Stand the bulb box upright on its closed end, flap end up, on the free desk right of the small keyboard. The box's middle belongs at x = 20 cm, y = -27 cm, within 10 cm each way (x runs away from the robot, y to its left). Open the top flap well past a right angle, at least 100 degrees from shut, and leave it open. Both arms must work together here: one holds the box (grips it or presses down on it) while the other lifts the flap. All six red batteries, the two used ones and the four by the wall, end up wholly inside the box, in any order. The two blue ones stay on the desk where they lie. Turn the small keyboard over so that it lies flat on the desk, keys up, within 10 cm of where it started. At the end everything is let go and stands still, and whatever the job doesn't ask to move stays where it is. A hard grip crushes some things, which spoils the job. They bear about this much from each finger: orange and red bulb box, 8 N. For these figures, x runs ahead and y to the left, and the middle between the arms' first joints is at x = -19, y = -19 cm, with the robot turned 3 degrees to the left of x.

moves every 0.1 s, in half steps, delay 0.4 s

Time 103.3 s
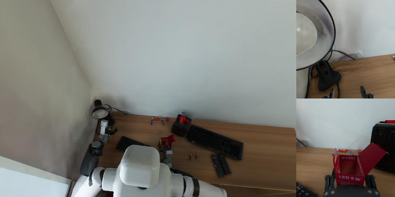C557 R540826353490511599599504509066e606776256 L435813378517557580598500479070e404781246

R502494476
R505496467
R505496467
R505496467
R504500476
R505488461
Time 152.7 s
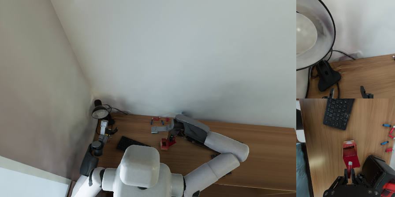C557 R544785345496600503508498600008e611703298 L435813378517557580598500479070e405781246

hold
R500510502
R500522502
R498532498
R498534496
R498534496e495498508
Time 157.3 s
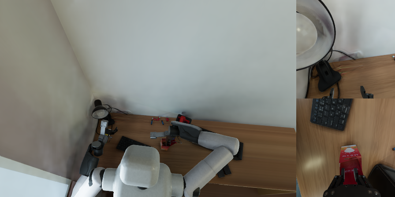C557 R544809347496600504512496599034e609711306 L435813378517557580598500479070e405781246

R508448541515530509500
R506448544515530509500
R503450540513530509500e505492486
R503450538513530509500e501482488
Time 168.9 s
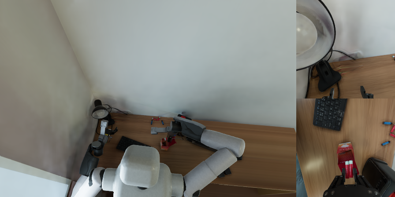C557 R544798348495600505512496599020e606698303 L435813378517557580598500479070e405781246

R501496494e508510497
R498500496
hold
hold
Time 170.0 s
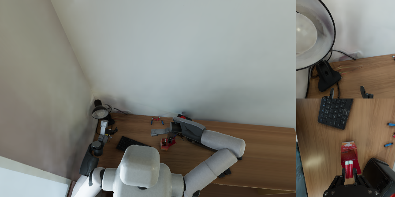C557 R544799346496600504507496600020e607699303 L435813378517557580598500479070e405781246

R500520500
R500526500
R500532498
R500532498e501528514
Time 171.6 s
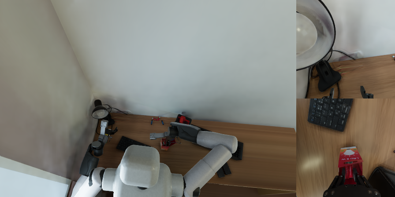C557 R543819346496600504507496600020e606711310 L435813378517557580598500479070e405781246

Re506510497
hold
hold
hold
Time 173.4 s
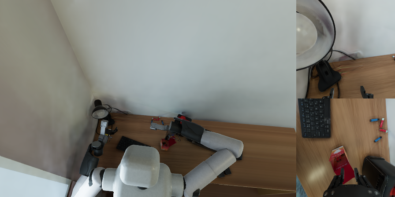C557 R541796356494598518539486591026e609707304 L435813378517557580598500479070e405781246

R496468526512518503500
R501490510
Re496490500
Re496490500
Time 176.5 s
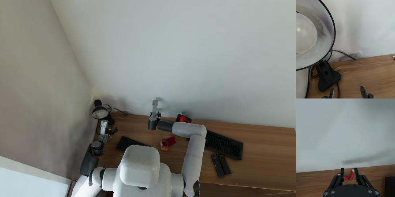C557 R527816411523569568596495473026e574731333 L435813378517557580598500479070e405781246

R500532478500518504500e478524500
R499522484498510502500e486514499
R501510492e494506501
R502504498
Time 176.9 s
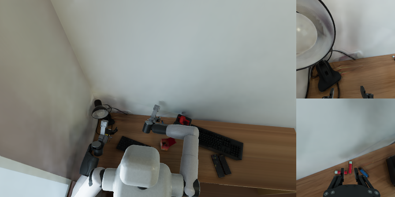C557 R528826405535570562587499451026e568739334 L435813378517557580598500479070e405781246

hold
hold
hold
hold
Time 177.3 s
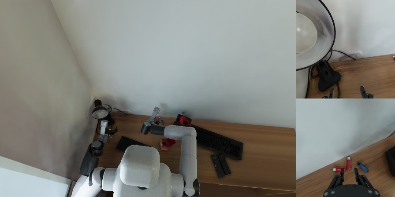C557 R528828403537571560585500448026e565742334 L435813378517557580598500479070e405781246

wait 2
R505510506500500500494
R509518513500500500494
R511522515
R511522515
R507518511e501526494
R509518511e503528492
R511524511
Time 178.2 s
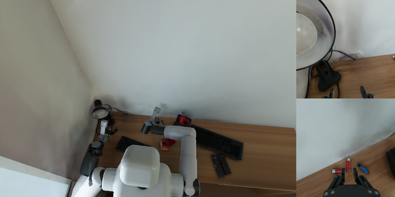C557 R529831405537571560585500447020e565744333 L435813378517557580598500479070e405781246

R515524515
R514522517
R507516511
R505518506
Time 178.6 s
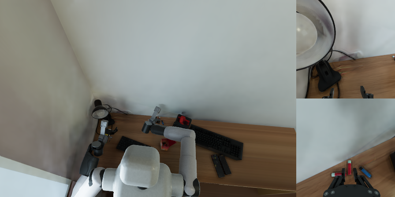C557 R531835408537571560585500447020e565748332 L435813378517557580598500479070e405781246

R500522504e495526492
R500518502e497524492
R500516498
R500506500500500500480
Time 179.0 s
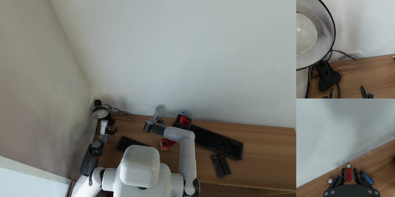C557 R533839410537571560585500447020e564751332 L435813378517557580598500479070e405781246

R498500502500500500480
R498498502502500500492
R500500500502500500492
R500500500500500500492
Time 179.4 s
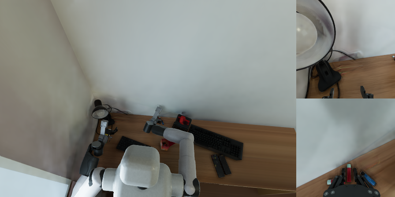C557 R533841411538571559585499447009e563753331 L435813378517557580598500479070e405781246

R499472490496492498492
R500442480494484497492
R506438475494476495492
R511454469491470493492
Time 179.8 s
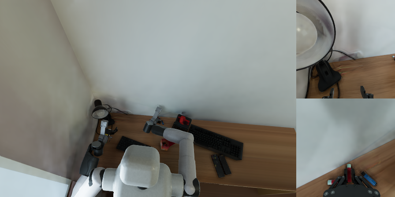C557 R533841411537571560585500447009e565752331 L435813378517557580598500479070e405781246

R513464465487466493492
R511462467487466493492
R513460469489468493492
R511462467489468493492
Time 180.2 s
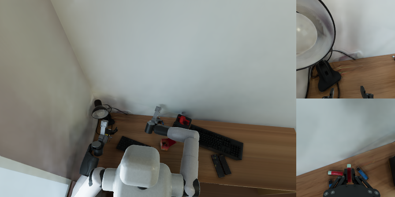C557 R532833404530574560592493462009e574745331 L435813378517557580598500479070e405781246

R513462467489468493492
R511462465489466493492
R511462467489468493492
R511462467489468493492e536446477
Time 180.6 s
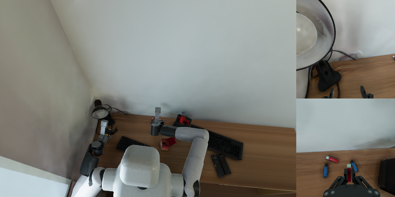C557 R534826396519579558598486488009e585735328 L435813378517557580598500479070e405781246

R511462467489468493492
R513460467489468491492
R511462467489468493492
R511462467489468493492
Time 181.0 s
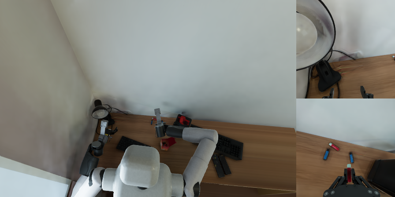C557 R535820388509584554597481514009e593726323 L435813378517557580598500479070e405781246

R513462467489468493492
R509462467489468493492
R511466467489468493492
R509470465489468493492
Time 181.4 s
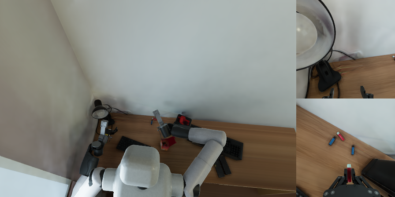C557 R536814379501589546589478540009e599717318 L435813378517557580598500479070e405781246

R510476471492474495492
R506480477494478497492
R508484477492480495492
R505490488496488496492
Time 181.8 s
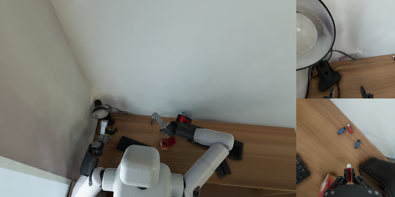C557 R538808371496593537575478563009e604712312 L435813378517557580598500479070e405781246

R503490488496488498492
R504490476492482497492
R508488475494480495492e499472488
R506488477494478495492e495466488
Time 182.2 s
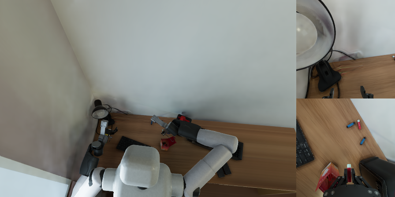C557 R539805367494595531564480574009e606709309 L435813378517557580598500479070e405781246

R506486477494478495492
R506488477492478495492
R506490475492480495492
R506488479494482495492
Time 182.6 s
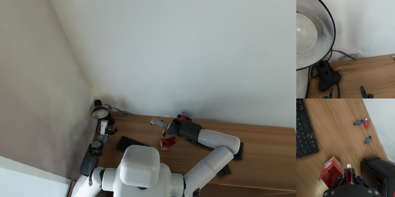C557 R539804361492597524552483584009e606705307 L435813378517557580598500479070e405781246

R504490480496482496492
R503492484496484496492
R503492484494486497492
R503492488496488496492
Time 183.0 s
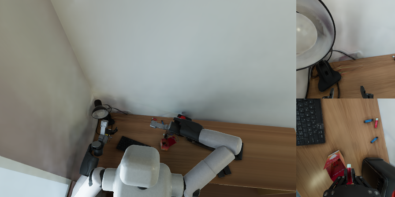C557 R540802356493598517538487592009e605701306 L435813378517557580598500479070e405781246

R503492492498490498492
R503494490498490498492
R503494490498490498492
R501496490496490498492
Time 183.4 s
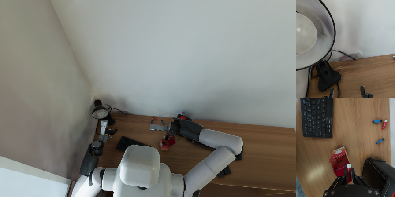C557 R541800352494599512528490596009e605698305 L435813378517557580598500479070e405781246

R501496492498492498492e504508500
R504496496500494498492e508512499
R497498490496494500492
R499498490496494498492
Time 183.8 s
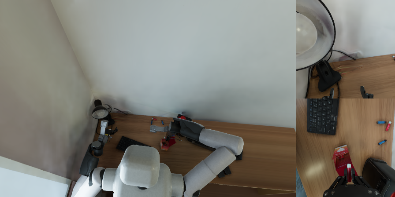C557 R541800350494599509521493598009e604696304 L435813378517557580598500479070e405781246

R501496494498492498492
R501496494498492498492
R501496494498494498492e506506497
R501496494498494498492e508510497
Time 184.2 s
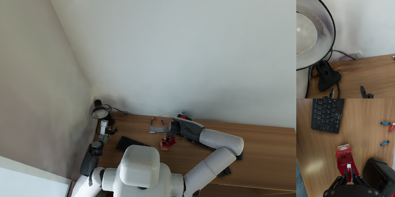C557 R542799348495600507516494599009e604697304 L435813378517557580598500479070e405781246

R499496490498494500492
R501498490498492500492
R501496492498492500492
R502498496
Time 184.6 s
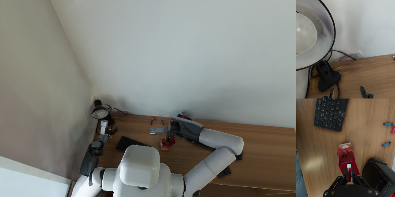C557 R542798347496600505511496599009e604696304 L435813378517557580598500479070e405781246

hold
hold
hold
R500510500
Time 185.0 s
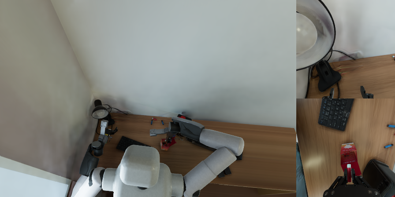C557 R542798346496600503507497600009e604696304 L435813378517557580598500479070e405781246

R500522500
R500532498
R500534498
R500528498
R500528498498498500492e507532511
R500530498e507534513
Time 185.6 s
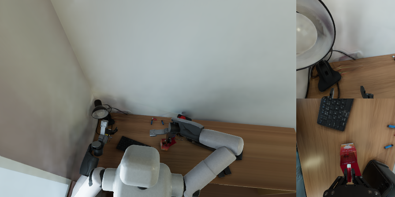C557 R542801346496600504506496600009e604698305 L435813378517557580598500479070e405781246

R496532496
R498532500
R498526500
R498526498
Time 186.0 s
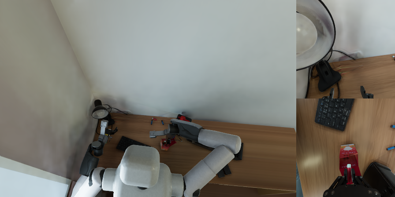C557 R542807346496600503505497600009e604702307 L435813378517557580598500479070e405781246

R498530500
R500532498e501530512
R500532498e503532510
R498528498
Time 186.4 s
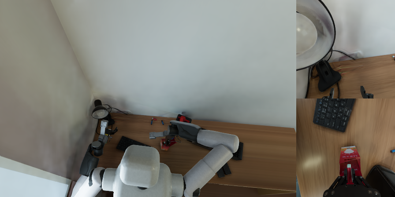C557 R542812346496600504505497600009e605706309 L435813378517557580598500479070e405781246

R498528500
R498528500
R498522498
R500512498500498500514
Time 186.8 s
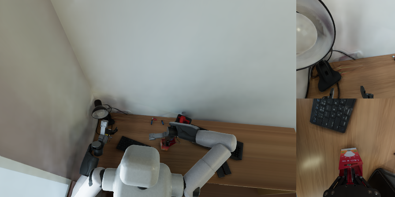C557 R542818346496600503505497600009e604710311 L435813378517557580598500479070e405781246

R500504500500498500507
hold
hold
hold
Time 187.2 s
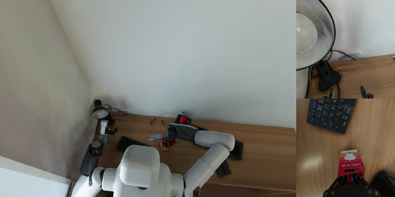C557 R541822346496600503505497600011e604712313 L435813378517557580598500479070e405781246

hold
hold
hold
hold
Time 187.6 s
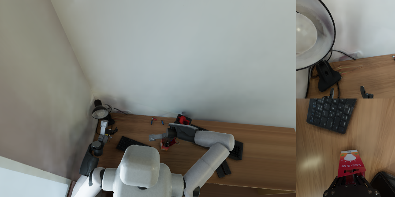C557 R541822346496600503505497600016e604712313 L435813378517557580598500479070e405781246

R502472498
R502442498
R496414524504510504493
R488402545509516509493
R480406568511524515500
R477412580512530519500
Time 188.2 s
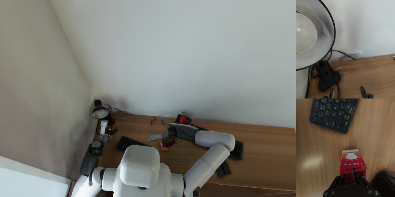C557 R542817345496600502504498600016e605710311 L435813378517557580598500479070e405781246

R487448553509518511500
R498480520506506503500
hold
Re498492498
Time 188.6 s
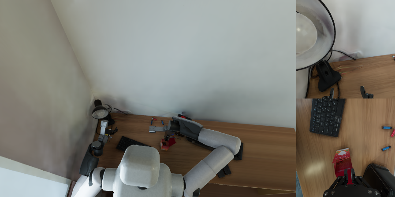C557 R538800356488599508521495598008e606706307 L435813378517557580598500479070e405781246

Re496490500
hold
hold
hold
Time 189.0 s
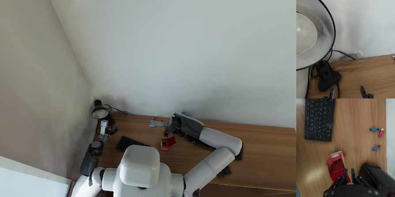C557 R538797358486599510524493597008e607705306 L435813378517557580598500479070e405781246

R495504506500500502500e496500504
R478518522501504510500e491508515
R460536546502510520500e486522527
R449556565502516526500e479536538
R443568581507526532500e476548546
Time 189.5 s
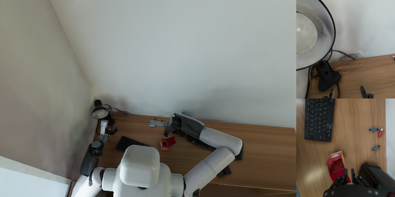C557 R537797359486598511523493597008e606705307 L435813378517557580598500479070e405781246

R444578595509534533500e472560547
R457586604509544531500e468570547
R475592609509552529500e464576543
R497594601508554523500e465576535
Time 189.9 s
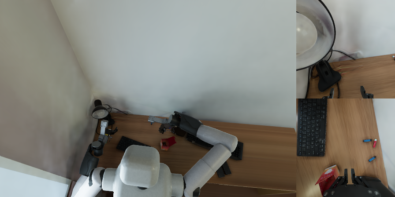C557 R526805373469593519536493593008e603711313 L435813378517557580598500479070e405781246

R518594587508554517500e466574527
R528586568507550511500e471566519
R532570543505540506500e477552512
R520544520500524504500e486532505
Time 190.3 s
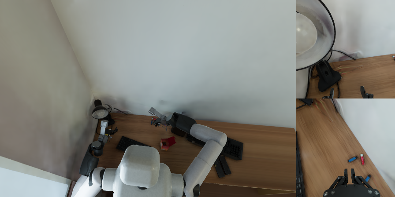C557 R521821396460582540568497573008e597724321 L435813378517557580598500479070e405781246

R509520507500508502500e494512503
R502506504
hold
hold
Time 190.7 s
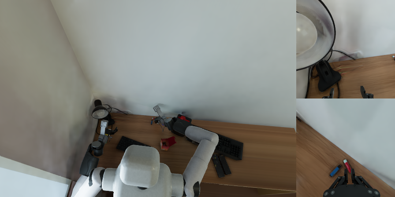C557 R526834407469578554586500551008e592734324 L435813378517557580598500479070e405781246

hold
R498506500500500500520
R496508502500498500520
R494516505498498500512
